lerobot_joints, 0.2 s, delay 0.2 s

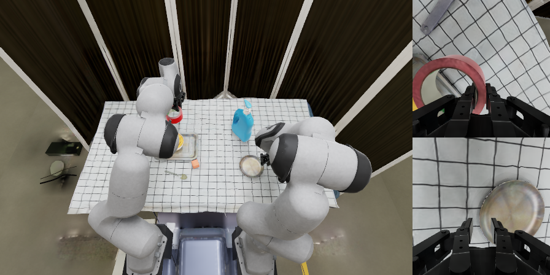R joints -31 6 14 -154 24 154 94, 378 -342 51, -1 22 -98, -4 97 22, 28. L joints -28 34 23 -95 -19 126 -94, 675 144 143, 1 -4 -100, 79 -62 3, 14. Camera -112 -34 1114, 52 1 -85, 2 -100 0
{"right_j1.pos": -31.3, "right_j2.pos": 6.3, "right_j3.pos": 14.5, "right_j4.pos": -153.7, "right_j5.pos": 24.2, "right_j6.pos": 153.6, "right_j7.pos": 93.6, "right_grip.pos": 33, "left_j1.pos": -28.2, "left_j2.pos": 34.0, "left_j3.pos": 23.5, "left_j4.pos": -95.2, "left_j5.pos": -18.8, "left_j6.pos": 126.3, "left_j7.pos": -94.0, "left_grip.pos": 16}

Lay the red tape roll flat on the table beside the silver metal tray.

{"right_j1.pos": -31.3, "right_j2.pos": 6.3, "right_j3.pos": 14.5, "right_j4.pos": -153.7, "right_j5.pos": 24.2, "right_j6.pos": 153.6, "right_j7.pos": 93.6, "right_grip.pos": 33, "left_j1.pos": -34.6, "left_j2.pos": 33.2, "left_j3.pos": 24.1, "left_j4.pos": -98.9, "left_j5.pos": -16.7, "left_j6.pos": 128.6, "left_j7.pos": -101.0, "left_grip.pos": 0}
